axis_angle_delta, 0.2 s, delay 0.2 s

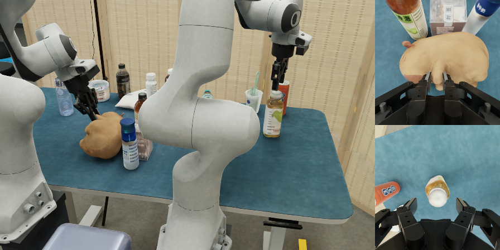R 608 -402 213, 0 1 -100, -98 21 0, 70. L 354 210 128, 4 -38 -92, -99 -10 0, 20. Camera -635 -405 713, 84 23 -49, 27 -96 0

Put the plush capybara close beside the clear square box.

right position: 0.0 0.0 0.0; rotation: -0.60 -0.80 -0.01 0.1
left position: -0.3 0.0 -0.3; rotation: 0.48 0.62 -0.62 0.4; gripper: 0.4
